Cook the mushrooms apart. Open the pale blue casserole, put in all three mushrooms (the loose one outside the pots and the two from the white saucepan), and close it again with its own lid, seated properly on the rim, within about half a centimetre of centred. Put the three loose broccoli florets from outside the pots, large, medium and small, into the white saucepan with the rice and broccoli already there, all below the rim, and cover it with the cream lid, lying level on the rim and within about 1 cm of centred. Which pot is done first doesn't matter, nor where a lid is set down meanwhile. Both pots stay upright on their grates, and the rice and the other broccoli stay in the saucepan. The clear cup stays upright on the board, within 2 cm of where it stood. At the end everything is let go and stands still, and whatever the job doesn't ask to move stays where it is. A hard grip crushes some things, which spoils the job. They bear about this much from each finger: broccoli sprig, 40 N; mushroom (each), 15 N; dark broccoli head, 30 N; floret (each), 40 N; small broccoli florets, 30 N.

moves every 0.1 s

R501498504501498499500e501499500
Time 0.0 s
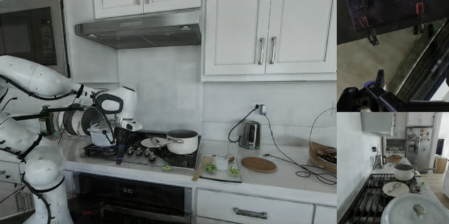C509 R440591446479598499467494594087e350500392

R505493516502492498500e505497502
R509485536505483496500e512494504
R512474561509473493500e519491508
R511465587512463492500e527487513
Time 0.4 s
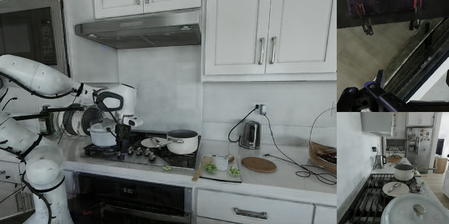C509 R441589452483599500455492589087e350500392

R505458608514455491500e533484518
R494454625516448491500e538483523
R479452638518443491500e540483528
R483465601513459494500e532487524
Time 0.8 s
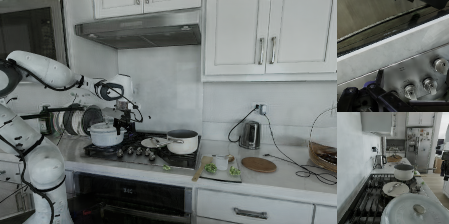C509 R437574489492599511414488550087e359496396

R470465604514457494500e531488526
R455462610516452494500e529490528
R433455623520446494500e529491531
R447465592515461496500e522493526
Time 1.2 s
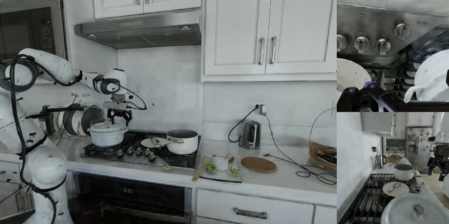C509 R422564520491597523401490504087e365493402

R439466586515462496500e521494526
R436466579516462497500e519496526
R429465577517461497500e518496526
R432468566515467498500e515497524
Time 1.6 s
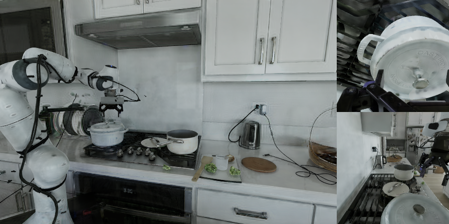C509 R401555542484593532406496466087e369492408

R451476548511476499500e512498520
R474484530507486500500e509499514
R492490518505492501500
R500493512503496501500
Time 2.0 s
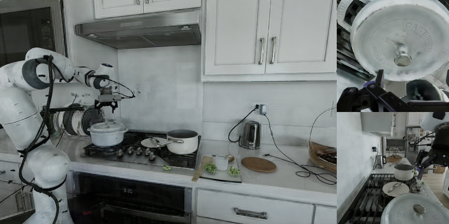C509 R392552549480592535412499452087e371492411

R501494509503497501500
R501494508503498501500
R501493507503499501500
R501494506
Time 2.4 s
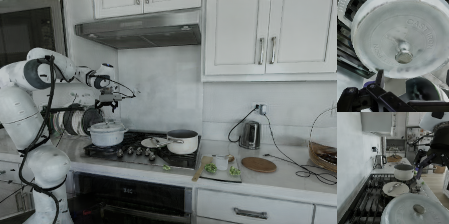C509 R392551551479591536413500451087e372492412

R501496504
R500498502
hold
hold
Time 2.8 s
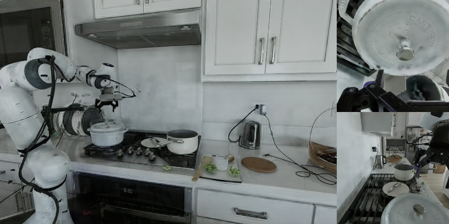C509 R392550552479591537413500450087e372492412

hold
hold
R497514506500500500473
R494527513500500500473
R491538517499500500476
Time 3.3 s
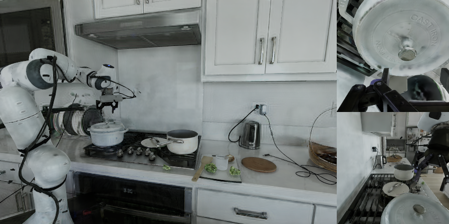C509 R392551553479590537413500451074e373492413

R488546519499499500486
R488549519
R489543516
R491537512
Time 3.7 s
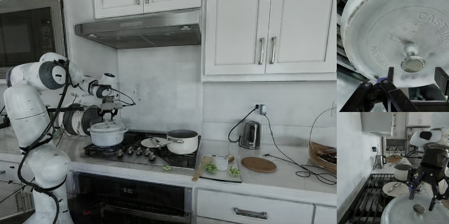C509 R389564560478590537413499450060e377492420

R492531510
R494521504500500498460
R496513500500500497460
R498506497500500497463
